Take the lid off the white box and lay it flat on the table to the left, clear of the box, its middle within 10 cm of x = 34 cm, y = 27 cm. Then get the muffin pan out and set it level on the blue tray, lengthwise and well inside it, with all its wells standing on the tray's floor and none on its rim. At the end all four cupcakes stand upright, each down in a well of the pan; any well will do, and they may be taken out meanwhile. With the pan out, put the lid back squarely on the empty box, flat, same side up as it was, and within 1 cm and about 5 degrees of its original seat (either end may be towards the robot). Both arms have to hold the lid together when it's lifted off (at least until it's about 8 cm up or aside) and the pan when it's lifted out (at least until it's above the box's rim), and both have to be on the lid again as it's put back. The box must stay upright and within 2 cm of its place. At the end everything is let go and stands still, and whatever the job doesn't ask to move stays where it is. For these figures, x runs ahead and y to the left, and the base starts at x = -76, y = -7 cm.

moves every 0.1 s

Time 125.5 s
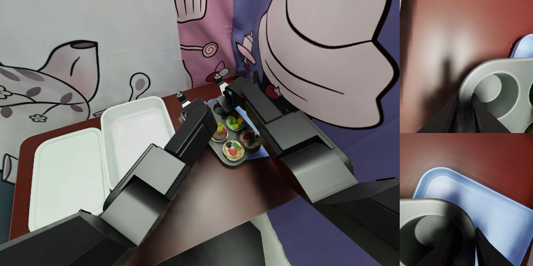C560 R527649370497593538581480555025e565589284 L495647347499593537582480553018e459600269

R498507499 L496504504e495496508
R497504499 L496503503e494496507
R496502499 L495501503
R495501499 L494501503
R495502499 L495501503
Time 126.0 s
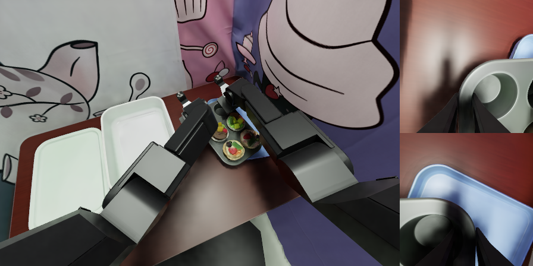C560 R528650370498593538582480554025e565589284 L495647347499593537582480554018e458600270

R495501499 L495501502
R496500499 L495501502
R495500500 L495501502
R496500499 L495501502
R495500499 L495501501
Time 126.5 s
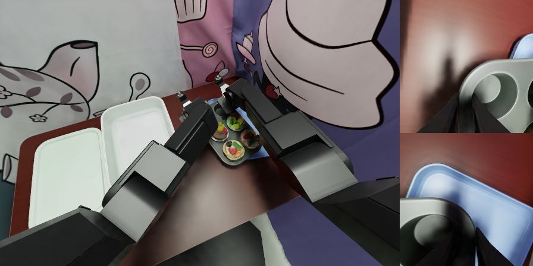C560 R528650370498593538582480554025e565589284 L495648348499593536582480553018e458599270

R495500499 L495501501
R496500499 L496500501
R496500499 L496500501
R496500499 L497500501
R497500499 L497500500
R497500499 L498500500
R498500499
R498500499
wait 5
R500503498500500500514 L499501500
R502508496499501500510 L499502500
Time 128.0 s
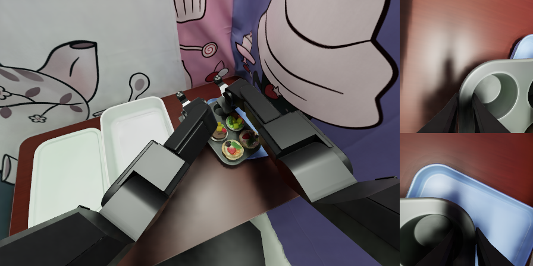C560 R527650370498592538582480554029e565589284 L494648348498593537582481553018e458599271

R503506497499501500509
R507503499
R507497504 L502500499
R506493507 L502500499
R505490505 L502500499
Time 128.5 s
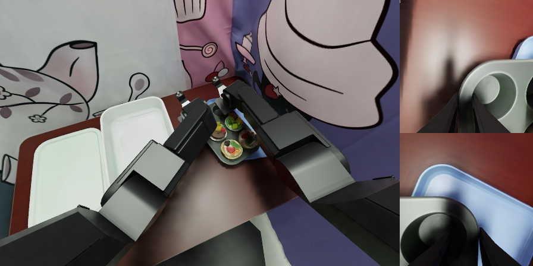C560 R526651370498593537582480554034e564589284 L494648348497593537582482553018e457599271

R504483506 L503500499e495497505
R503475507502501501509 L502500499e494497505
R503469507504501502509 L502498500
R506462504507502502506 L503498499
R510459499509502503500 L505499498
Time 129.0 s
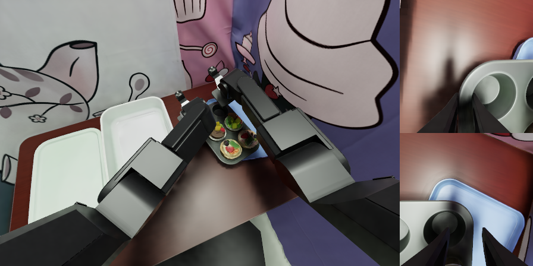C560 R522638371497591541580478555042e564590283 L493648349497593537582481553017e456598272

R515471497507503503500 L505498499
R521485483506506504500 L504498499
R521488472507508505500e522521462 L504498499e495497505
R519490468507507505500e522522459 L504499499e495496505
R519494467507507504500
